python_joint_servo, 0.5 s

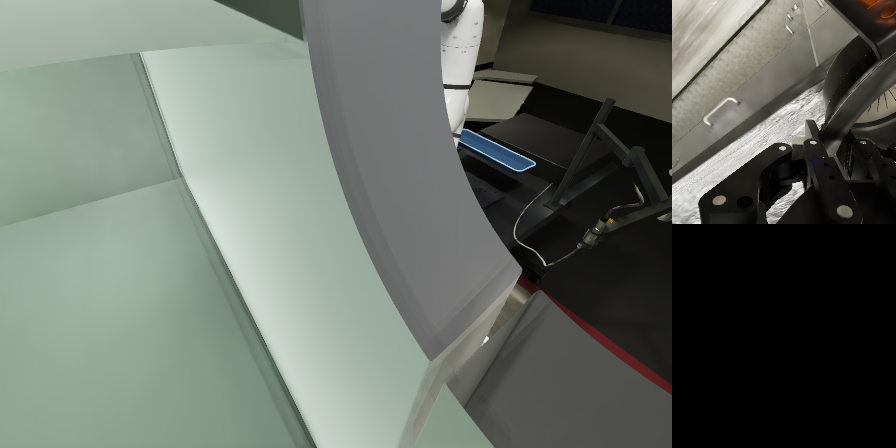R joints -63 1 25 -149 -34 171 41, 426 -304 323, 24 -29 -93, 75 67 -1, 18. Camera 886 615 957, -45 -61 -66, -80 60 0
arm.servo_j([-1.105, 0.023, 0.434, -2.595, -0.599, 2.989, 0.724])
arm.gripper.move(0.018)

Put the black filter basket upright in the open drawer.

arm.servo_j([-1.131, 0.001, 0.467, -2.594, -0.576, 3.003, 0.704])
arm.gripper.move(0.000)
